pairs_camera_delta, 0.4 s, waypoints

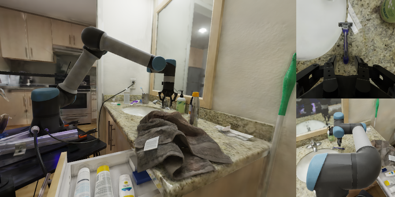R 132 40 854, -6 99 15, 99 7 -7, 38. Camera 234, 5 -99 -13

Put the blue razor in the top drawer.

position x=-3 y=+62 z=+29 rotation rx=-0.7 ry=-3.1 rz=-1.4 grip=+1
